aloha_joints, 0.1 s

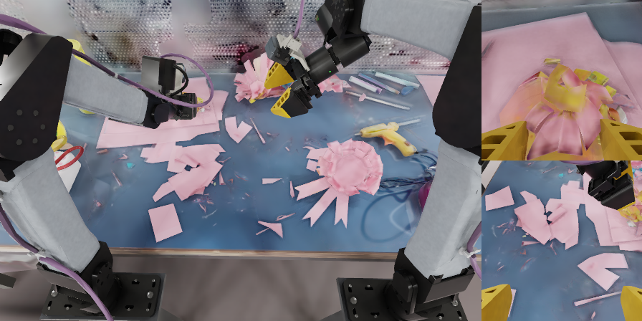R joints 14 113 96 -64 -53 -79, 357 -42 176, -10 79 -60, 99 13 0, 72. L joints -13 105 51 16 -9 -7, 460 193 62, 79 -1 -61, -2 -100 0, 48. Camera -85 11 546, 59 2 -81, 2 -100 -1
[-0.230, 1.829, 0.884, 0.279, -0.165, -0.118, 0.52, 0.249, 1.972, 1.682, -1.122, -0.917, -1.372, 0.78]

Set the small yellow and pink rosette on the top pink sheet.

[-0.232, 1.843, 0.909, 0.355, -0.234, -0.149, 0.48, 0.249, 1.972, 1.682, -1.122, -0.917, -1.372, 0.77]
